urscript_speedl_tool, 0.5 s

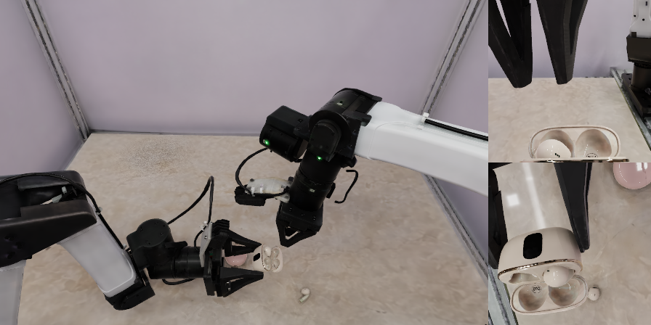R 77 464 335, -24 97 -11, 24 17 96, 21. L 21 517 316, 100 -4 0, 0 -1 -100, 53. Camera 657, 0 66 75, 100 0 0

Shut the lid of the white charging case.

speedl(in_tool([-0.007, -0.009, 0.043, 0.01, 0.73, -0.43]), a=5) # right
rq_move(243) # right
speedl(in_tool([0.000, 0.000, 0.000, 0.00, 0.00, 0.00]), a=5) # left
rq_move(132) # left
